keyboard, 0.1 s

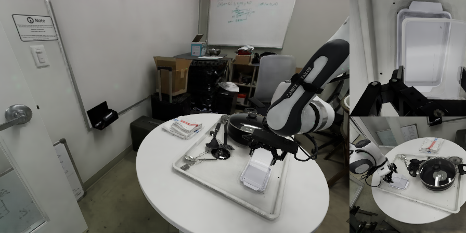R 360 494 546, -6 100 5, -81 -8 58, 75. Camera 593, 0 46 89, 100 1 0

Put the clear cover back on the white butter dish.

> a1 f1 s1 x40
